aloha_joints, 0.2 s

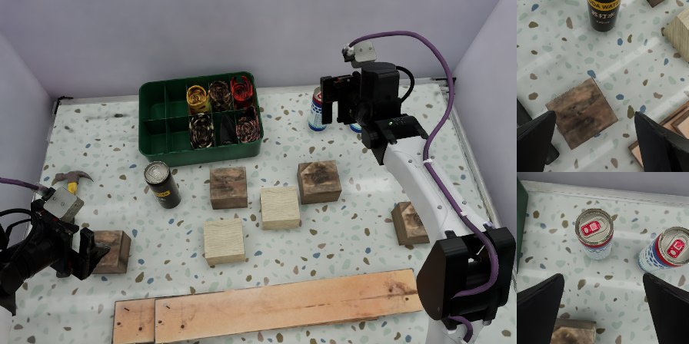R joints 12 122 109 -16 0 -1, 596 -174 187, 85 19 -50, 22 -98 0, 76. L joints 26 62 50 -40 41 39, 276 329 167, 70 -40 -60, -48 -88 2, 75. Camera 49 -7 872, 47 2 -88, 2 -100 -1
[0.445, 1.079, 0.867, -0.702, 0.719, 0.677, 0.88, 0.208, 2.137, 1.898, -0.283, -0.001, -0.009, 0.89]

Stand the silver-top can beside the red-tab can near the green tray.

[0.613, 1.264, 0.880, -0.886, 0.807, 1.219, 0.82, 0.342, 2.046, 1.799, -0.265, 0.015, 0.002, 0.89]
